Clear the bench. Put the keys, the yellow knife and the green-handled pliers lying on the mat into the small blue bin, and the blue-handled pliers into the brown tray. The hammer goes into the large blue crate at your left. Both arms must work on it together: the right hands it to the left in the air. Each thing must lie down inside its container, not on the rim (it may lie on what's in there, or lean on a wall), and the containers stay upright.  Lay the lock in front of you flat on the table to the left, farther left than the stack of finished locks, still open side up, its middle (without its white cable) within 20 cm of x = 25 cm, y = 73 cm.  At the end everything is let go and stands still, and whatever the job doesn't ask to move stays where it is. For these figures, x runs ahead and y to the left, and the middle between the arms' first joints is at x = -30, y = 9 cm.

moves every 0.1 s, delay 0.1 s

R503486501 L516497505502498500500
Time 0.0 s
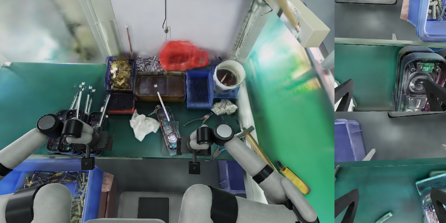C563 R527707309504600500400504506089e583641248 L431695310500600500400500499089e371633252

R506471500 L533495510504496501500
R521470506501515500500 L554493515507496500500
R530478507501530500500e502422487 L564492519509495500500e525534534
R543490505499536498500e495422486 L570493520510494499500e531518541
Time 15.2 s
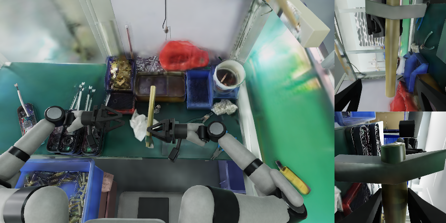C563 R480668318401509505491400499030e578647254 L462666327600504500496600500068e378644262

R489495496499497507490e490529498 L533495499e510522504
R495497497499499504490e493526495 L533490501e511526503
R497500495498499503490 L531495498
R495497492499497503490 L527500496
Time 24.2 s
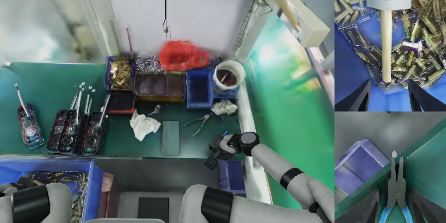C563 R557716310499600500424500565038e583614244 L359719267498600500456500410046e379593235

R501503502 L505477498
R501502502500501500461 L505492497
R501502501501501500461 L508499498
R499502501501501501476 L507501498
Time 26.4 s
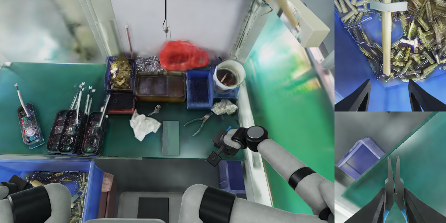C563 R557703311500600500425500566024e581604241 L360710266499600500457500410046e384586232

hold
hold
R489495510501502501490
R479491521501504501490
R465487536503507501490
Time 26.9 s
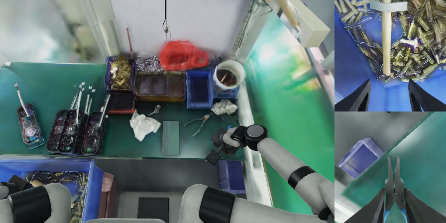C563 R556701313500600500426500567024e581607242 L360710266499600500457500410046e384586232

R456485542503508502490
R448486544502508504490
R448489544502508504490
R448490547503508504490e478559542
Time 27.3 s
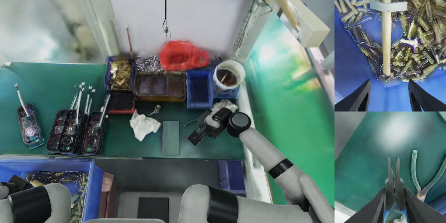C563 R540695329501600502434499575024e583629249 L360710266499600500457500410046e384586232

R448486550504508503490e470532548
R449484551505508502490
R450484553506509502490
R448493549504508502490
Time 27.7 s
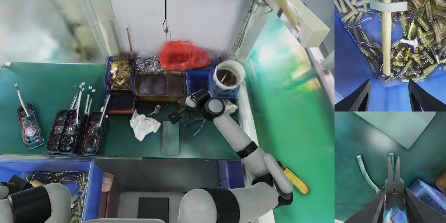C563 R522691349499600506444494583024e571646267 L360710266499600500457500410046e384586232

R447498546502507502490e454496545
R447496547503508502490e452485543
R449490551505508502490
R448490551506508502490
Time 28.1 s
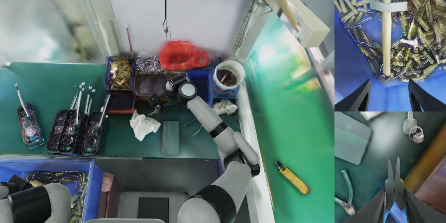C563 R504692367498600507454493589024e553646284 L360710266499600500457500410046e384586232

R446497547504507502490
R459511537503505501490e443481523
R472520530503502501490e451481516
R487527520
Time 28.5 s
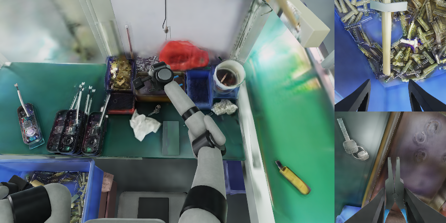C563 R488695384497599512463488592024e531642295 L360710266499600500457500410046e384586232

R495530514
R496528506
R494523502
R494512501
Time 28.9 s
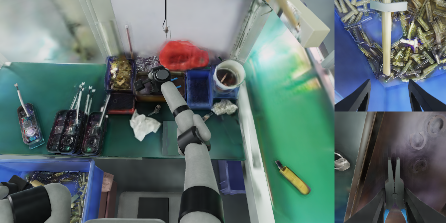C563 R487706389498599512464488593024e520641298 L360710266499600500457500410046e384586232

R496502502
R498501501501500500514
R498500502501500500513
R499501501501500500512
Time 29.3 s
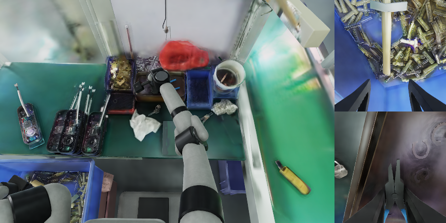C563 R486708389497599512464488592028e519641298 L360710266499600500457500410046e384586232

R499501500
R501502500
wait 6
R500483498
R500467497
